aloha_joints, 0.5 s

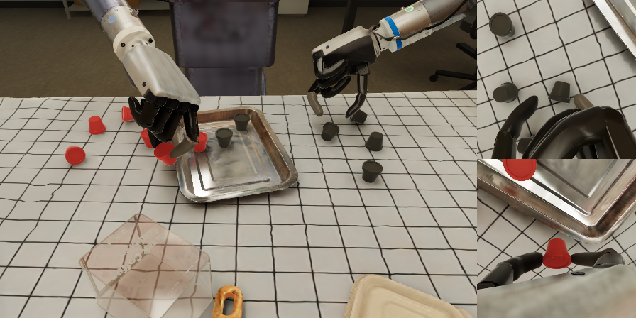R joints 59 -91 10 -84 -47 45 -67, 463 -74 64, 19 -3 -98, 69 72 11, 29, tips 1 96 117, -10 124 143, -23 81 103, -33 82 79, -50 83 72. L joints -51 -82 15 -47 143 79 32, 333 207 53, 32 0 -95, -36 -93 -12, 39, tips 17 90 122, 37 122 141, 35 78 87, 45 82 71, 57 85 57. Camera 863 31 362, -79 1 -62, 0 100 1
[-0.897, -1.438, 0.266, -0.812, 2.495, 1.371, 0.566, 0.38, 0.017, 0.090, 0.122, 0.037, 0.122, 0.141, 0.035, 0.078, 0.087, 0.045, 0.082, 0.071, 0.057, 0.085, 0.057, 1.028, -1.593, 0.177, -1.475, -0.829, 0.787, -1.176, 0.28, 0.001, 0.096, 0.117, -0.010, 0.124, 0.143, -0.023, 0.081, 0.103, -0.033, 0.082, 0.079, -0.050, 0.083, 0.072]

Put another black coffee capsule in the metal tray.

[-0.895, -1.440, 0.268, -0.809, 2.497, 1.372, 0.565, 0.44, 0.017, 0.091, 0.121, 0.037, 0.122, 0.141, 0.035, 0.078, 0.087, 0.045, 0.082, 0.071, 0.057, 0.085, 0.057, 1.279, -1.699, 0.109, -1.409, -0.627, 0.798, -1.459, 0.10, 0.001, 0.096, 0.117, -0.010, 0.124, 0.143, -0.023, 0.081, 0.103, -0.033, 0.082, 0.079, -0.050, 0.083, 0.072]
